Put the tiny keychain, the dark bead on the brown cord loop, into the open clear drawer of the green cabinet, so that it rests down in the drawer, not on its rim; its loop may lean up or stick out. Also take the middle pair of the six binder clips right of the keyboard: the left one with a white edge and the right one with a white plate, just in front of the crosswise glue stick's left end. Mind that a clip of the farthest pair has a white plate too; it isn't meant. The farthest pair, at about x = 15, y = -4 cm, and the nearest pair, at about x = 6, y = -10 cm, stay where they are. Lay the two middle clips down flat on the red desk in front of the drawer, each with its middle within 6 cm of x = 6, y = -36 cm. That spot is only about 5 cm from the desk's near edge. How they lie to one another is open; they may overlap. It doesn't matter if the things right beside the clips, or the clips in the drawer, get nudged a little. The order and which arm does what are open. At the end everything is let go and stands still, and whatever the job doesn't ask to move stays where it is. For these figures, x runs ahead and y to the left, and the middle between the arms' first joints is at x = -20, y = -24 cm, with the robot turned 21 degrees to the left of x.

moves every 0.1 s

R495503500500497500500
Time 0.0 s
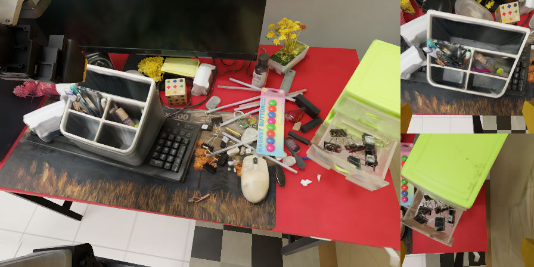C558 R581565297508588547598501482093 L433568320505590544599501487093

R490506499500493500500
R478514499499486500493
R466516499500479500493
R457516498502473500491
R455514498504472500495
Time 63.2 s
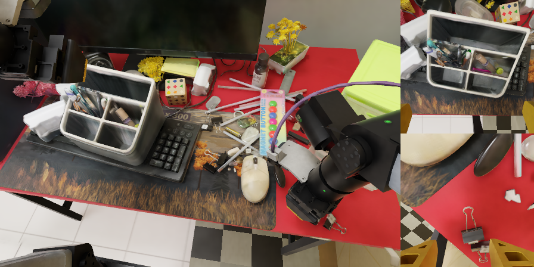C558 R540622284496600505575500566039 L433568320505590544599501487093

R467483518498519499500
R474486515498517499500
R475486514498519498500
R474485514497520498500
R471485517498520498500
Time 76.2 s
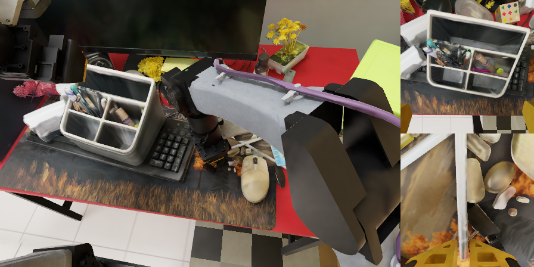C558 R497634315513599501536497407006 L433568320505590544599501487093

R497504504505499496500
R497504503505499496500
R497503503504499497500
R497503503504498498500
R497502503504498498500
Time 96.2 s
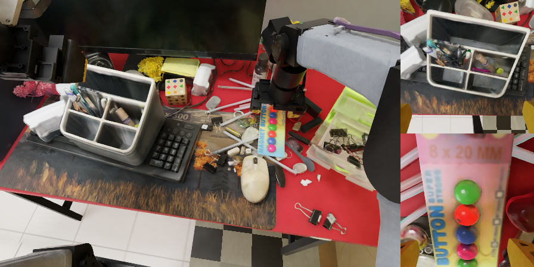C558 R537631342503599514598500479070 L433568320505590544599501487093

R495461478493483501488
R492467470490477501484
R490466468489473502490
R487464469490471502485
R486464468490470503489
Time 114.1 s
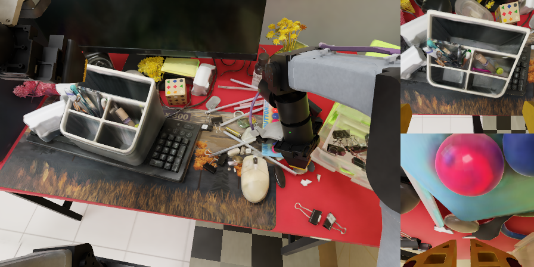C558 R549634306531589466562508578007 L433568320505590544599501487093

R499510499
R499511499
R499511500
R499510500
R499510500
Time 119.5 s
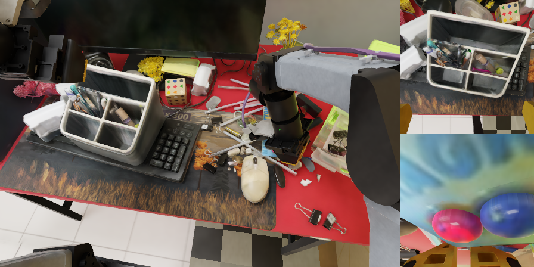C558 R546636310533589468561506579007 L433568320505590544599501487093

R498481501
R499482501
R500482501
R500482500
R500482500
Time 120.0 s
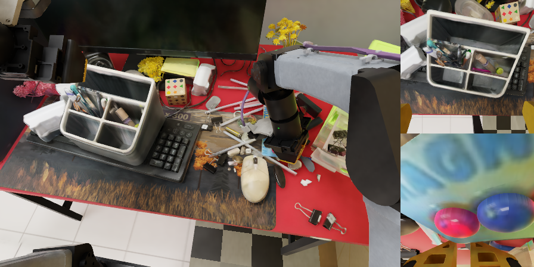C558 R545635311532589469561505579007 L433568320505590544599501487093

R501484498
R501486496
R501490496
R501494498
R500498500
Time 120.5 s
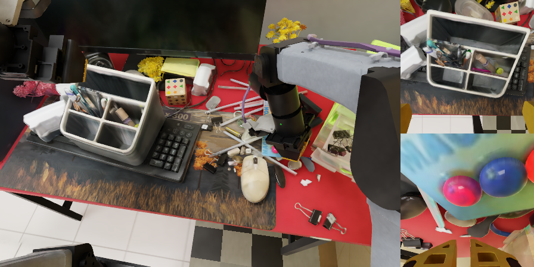C558 R545631310533589468561506579007 L433568320505590544599501487093

hold
hold
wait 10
R498499502
R496497502
R490491504
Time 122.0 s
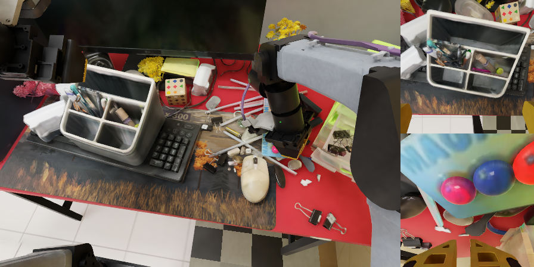C558 R544630312532590470561504579007 L433568320505590544599501487093

R485487503
R478482497499500502500
R474482488500500504500
R470482475503500507500
R466475469509500511500
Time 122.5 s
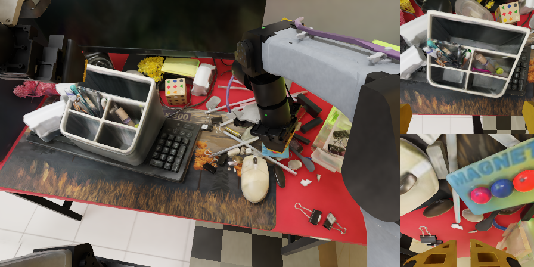C558 R535623311529593476559503581007 L433568320505590544599501487093

R467474464511502513517
R468481467513504514517
R472493472511505513510
R476501474509506512520
R477503479508506511520
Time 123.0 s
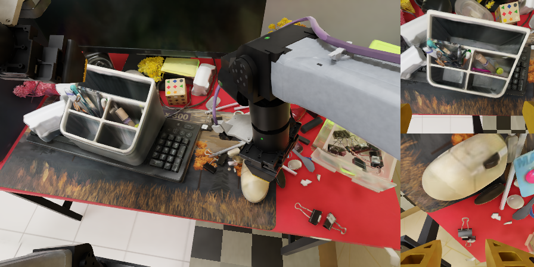C558 R525614295516598487560501580037 L433568320505590544599501487093

R479502483508505510510
R481502487507505510500
R484503490506504508500
R487504494505504507500
R489505496505503506508
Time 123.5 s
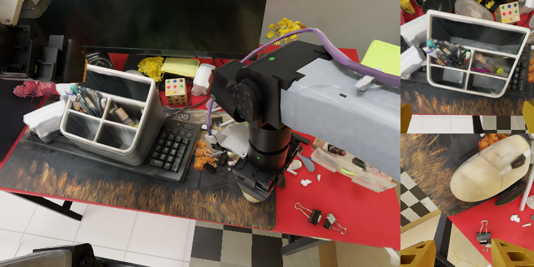C558 R520612289509599492563500578044 L433568320505590544599501487093

R490505497504502506508
R490505496504502506505
R490504496504502506500
R490504496504502505500
R491504498504502505500
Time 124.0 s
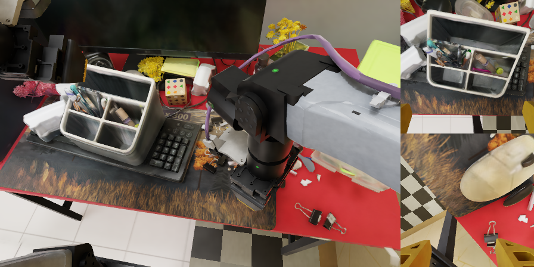C558 R518611286506600494564500577050 L433568320505590544599501487093

R492505501504501504500
R494506502503501504500
R495506503503501503500
R495506503502500503500
R495505503502500503500
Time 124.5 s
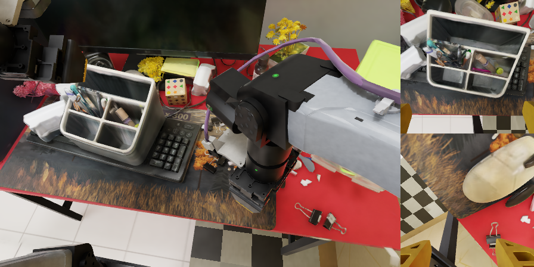C558 R517612285505600495565500576050 L433568320505590544599501487093

R495504503502500503500
R496503503502500503500
R497501502
R498500501
hold
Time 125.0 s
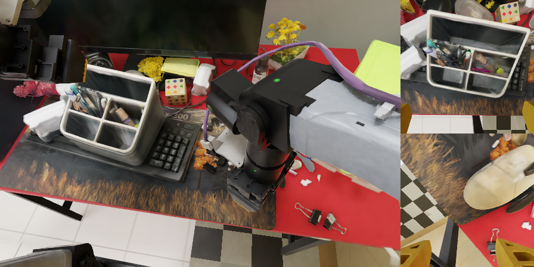C558 R516613286502600498565501576050 L433568320505590544599501487093

hold
hold
hold
hold
hold
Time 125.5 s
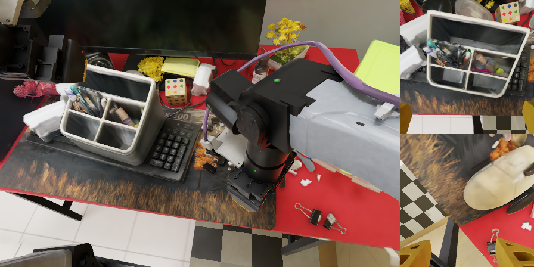C558 R516613286502600498565501576050 L433568320505590544599501487093

hold
hold
hold
hold
hold
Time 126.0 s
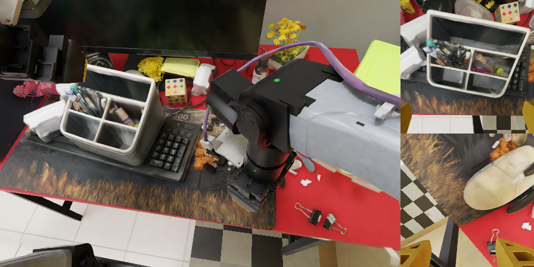C558 R516613286502600498565501576050 L433568320505590544599501487093

hold
hold
hold
hold
hold
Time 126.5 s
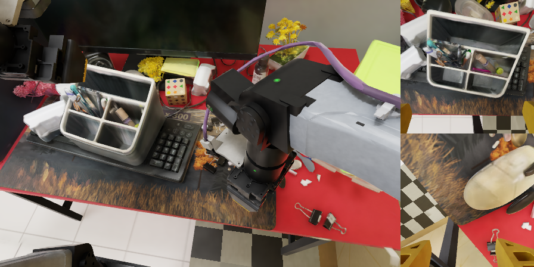C558 R516613286502600498565501576050 L433568320505590544599501487093

done
